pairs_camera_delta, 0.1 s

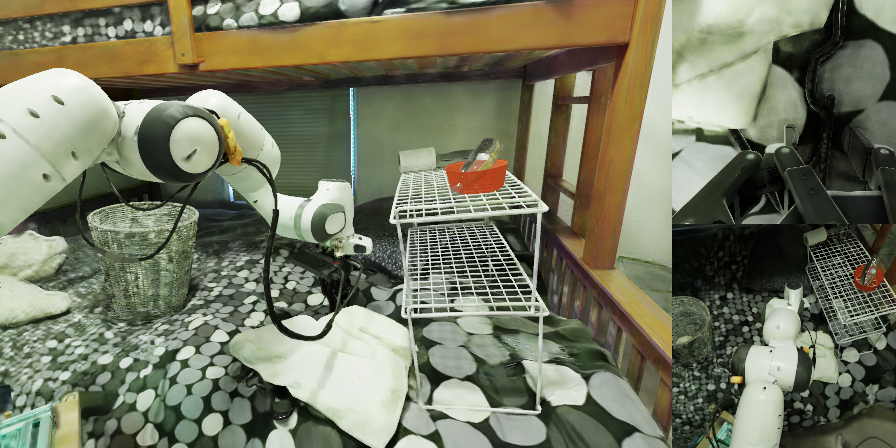R 7 228 987, 3 96 28, -63 -20 75, 41. Camera 544, -4 -95 -30

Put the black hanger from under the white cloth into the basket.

position x=+4 y=+2 z=+5 rotation rx=+1.1 ry=+0.2 rz=-0.9 grip=-1
